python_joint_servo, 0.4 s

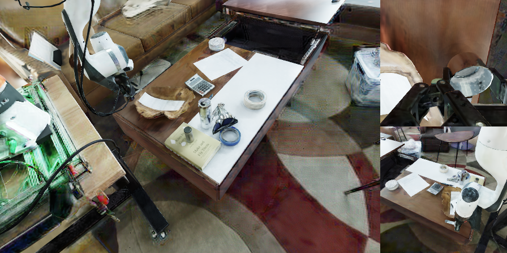R joints 30 69 -4 -112 -60 184 72, 359 254 51, -1 -1 -100, -27 96 -1, 53. Camera 190 -613 746, 31 53 -79, 77 -63 -12
arm.servo_j([0.520, 1.209, -0.075, -1.950, -1.052, 3.205, 1.254])
arm.gripper.move(0.053)

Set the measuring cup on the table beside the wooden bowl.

arm.servo_j([0.531, 1.272, -0.086, -1.884, -1.047, 3.219, 1.262])
arm.gripper.move(0.013)
